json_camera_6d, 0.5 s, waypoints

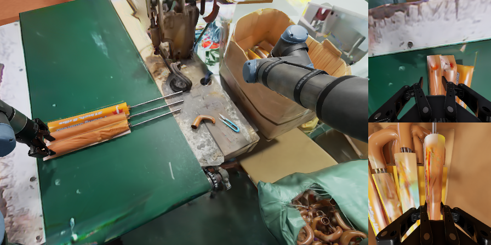R 350 -171 943, -6 39 92, -89 39 -22, 35. L -491 89 739, 8 48 87, -32 -82 48, 58. Camera 1080, 0 -50 -86
{"right": {"position": [0.350, -0.171, 0.943], "rotation": [0.444, 0.836, -0.322, -0.894, 0.389, -0.223], "gripper": 0.035}, "left": {"position": [-0.491, 0.089, 0.739], "rotation": [-0.944, 0.319, -0.089, -0.321, -0.816, 0.481], "gripper": 0.058}}

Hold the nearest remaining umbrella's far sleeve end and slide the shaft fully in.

{"right": {"position": [0.350, -0.168, 0.946], "rotation": [0.445, 0.835, -0.323, -0.893, 0.390, -0.223], "gripper": 0.051}, "left": {"position": [-0.490, 0.088, 0.740], "rotation": [-0.943, 0.322, -0.090, -0.324, -0.815, 0.480], "gripper": 0.058}}
